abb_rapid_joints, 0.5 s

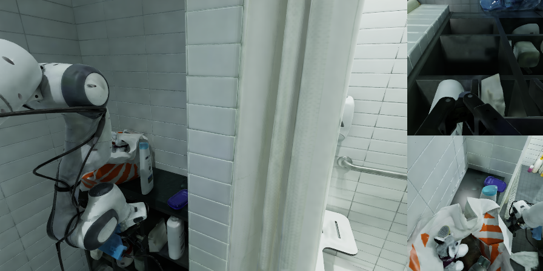R joints -3 59 0 -134 5 210 6, 463 -53 -166, 28 -8 -96, 24 97 -1, 60. Camera -66 -422 502, 93 19 -33, 20 -98 1
MoveAbsJ [-3.0,59.3,0.1,-134.5,5.2,210.2,5.8], vmax, fine, tool0;
g_MoveTo 60.4;

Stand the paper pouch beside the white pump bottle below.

MoveAbsJ [-3.5,57.1,0.8,-136.1,4.8,207.7,6.0], vmax, fine, tool0;
g_MoveTo 59.7;
